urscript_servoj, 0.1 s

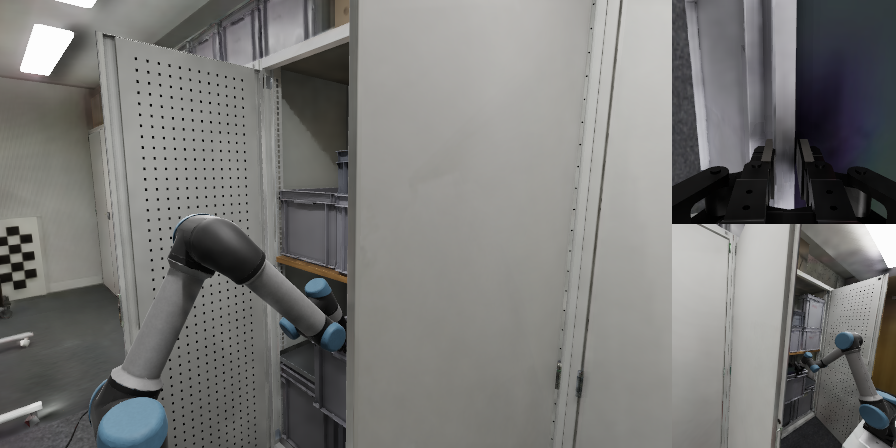R joints -184 -61 107 -165 -88 -94, 694 95 119, 49 0 -87, 87 0 49, 13. Camera -153 -727 728, 69 71 -14, 72 -69 0
servoj([-3.2120, -1.0654, 1.8703, -2.8855, -1.5323, -1.6322])
rq_move(215)

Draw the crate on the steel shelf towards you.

servoj([-3.2134, -1.0789, 1.8834, -2.8950, -1.5307, -1.6323])
rq_move(254)
